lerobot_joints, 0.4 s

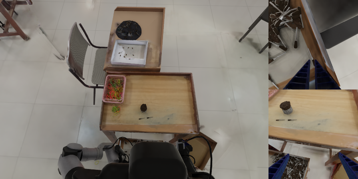R joints 49 -22 15 -143 -7 30 -88, 238 -212 104, 80 14 -58, 18 -98 0, 103. L joints -35 38 -91 -85 54 39 139, 97 116 -160, -25 -26 -93, -90 42 12, 12. Camera 73 36 1221, 42 1 -91, 2 -100 0
{"right_j1.pos": 48.6, "right_j2.pos": -22.2, "right_j3.pos": 14.6, "right_j4.pos": -142.6, "right_j5.pos": -7.1, "right_j6.pos": 29.5, "right_j7.pos": -88.4, "right_grip.pos": 100, "left_j1.pos": -35.3, "left_j2.pos": 38.4, "left_j3.pos": -90.8, "left_j4.pos": -84.7, "left_j5.pos": 54.5, "left_j6.pos": 39.2, "left_j7.pos": 139.1, "left_grip.pos": 12}

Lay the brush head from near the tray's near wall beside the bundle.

{"right_j1.pos": 48.6, "right_j2.pos": -22.2, "right_j3.pos": 14.6, "right_j4.pos": -142.6, "right_j5.pos": -7.1, "right_j6.pos": 29.5, "right_j7.pos": -88.4, "right_grip.pos": 100, "left_j1.pos": -37.5, "left_j2.pos": 37.2, "left_j3.pos": -94.7, "left_j4.pos": -83.3, "left_j5.pos": 55.3, "left_j6.pos": 36.7, "left_j7.pos": 136.9, "left_grip.pos": 13}
